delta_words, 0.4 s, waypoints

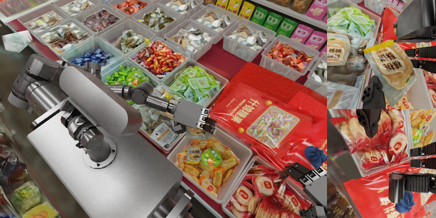R 489 759 127, -1 100 -2, -8 -2 -100, 102, tips -59 -38 150, -92 -154 147, -69 -175 144, -6 -90 65. L 143 783 415, 9 98 17, 99 -10 7, 85, tips -58 67 139, -83 172 130, -51 180 130, -11 105 33. Camera 1009, 0 84 54, 100 0 0

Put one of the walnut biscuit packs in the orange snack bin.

R left 2 down 1 tipaway 0 open 2t500499500m501501500r500500500 L right 84 down 26 near 78 ccw 3 tipleft 19 close 4t500500500i500500500m500500500r500500500
